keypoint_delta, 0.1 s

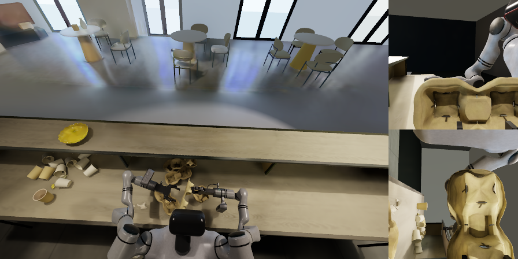R 11 944 326, -99 -16 5, 16 -99 -2, 54. L -94 945 299, 95 11 -29, -29 -1 -96, 64. Camera 1188, 2 75 66, 100 -2 0

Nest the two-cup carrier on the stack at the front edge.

R500500500501493500499506500 L528490493497504497500504496
